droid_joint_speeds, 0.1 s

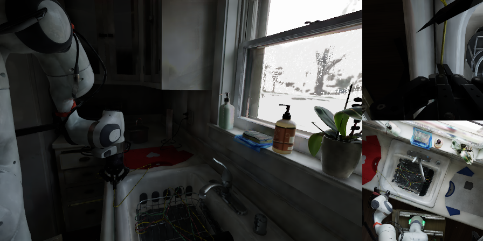R joints 7 1 38 -150 0 151 154, 301 312 48, -3 0 -100, 95 -30 -3, 4. Camera 130 -426 517, 56 80 -22, 82 -57 3

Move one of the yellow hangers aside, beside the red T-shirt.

[0.00, 0.00, 0.00, 0.00, 0.01, -0.01, -0.01, 1.00]
